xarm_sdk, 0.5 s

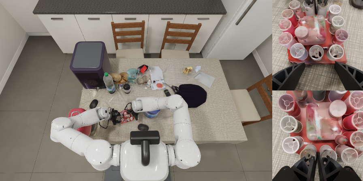R 346 53 19, -4 20 -98, 97 22 0, 0. L 314 184 20, 9 -48 -87, -98 -20 0, 66. Camera -7 39 1246, 44 -1 -90, 0 -100 0
right.set_servo_cartesian([346.0, 52.5, 19.0, 179.8, -11.7, 103.0])
right.set_gripper_position(0)
left.set_servo_cartesian([314.1, 184.0, 19.5, 179.8, -29.4, -78.7])
left.set_gripper_position(625)

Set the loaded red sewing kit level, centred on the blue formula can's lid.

right.set_servo_cartesian([344.4, 56.7, 28.9, 180.0, -12.5, 103.1])
left.set_servo_cartesian([315.4, 180.6, 29.3, 180.0, -30.1, -79.1])
left.set_gripper_position(627)
